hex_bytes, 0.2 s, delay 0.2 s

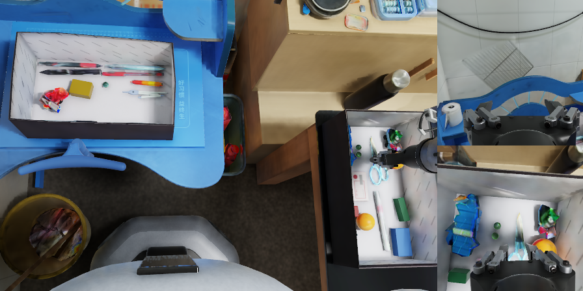R 500 819 156, -2 99 13, 99 0 12, 31. L -334 579 249, 23 26 94, 97 0 -24, 90. Camera 906, 13 97 21, 99 -13 0

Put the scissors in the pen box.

8067FB813800800800AAC800800800800800800000
